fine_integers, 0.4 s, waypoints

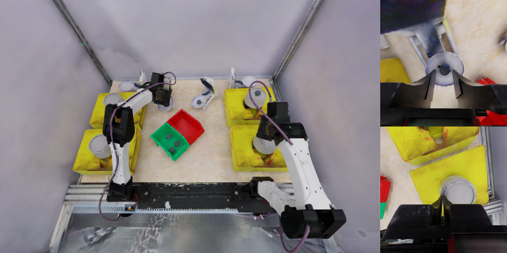R 228 -323 180, 54 -16 -83, -31 -95 -2, 3. L 514 158 53, 54 -15 -83, -28 -96 -1, 42. Camera -111 -23 857, 49 3 -87, 0 -100 -3
22822,-32348,17977,28943,-4644,8955,282,51373,15765,5297,29029,-4146,8921,4244

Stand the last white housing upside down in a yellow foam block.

22817,-32322,18021,28937,-4631,8987,1854,51373,15761,5297,29027,-4147,8920,0
